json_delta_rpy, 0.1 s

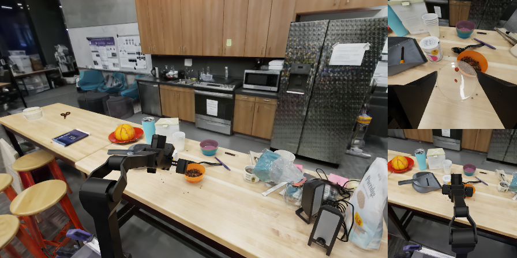R 468 112 129, 77 10 -63, 12 -99 -1, 74. Camera -137 -335 660, 80 43 -42, 46 -89 -3

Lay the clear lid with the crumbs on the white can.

{"arm": {"position": {"x": 18.9, "y": 19.1, "z": -2.2}, "rotation": {"roll": -0.1, "pitch": -0.1, "yaw": 2.3}, "grip": 0.80}}
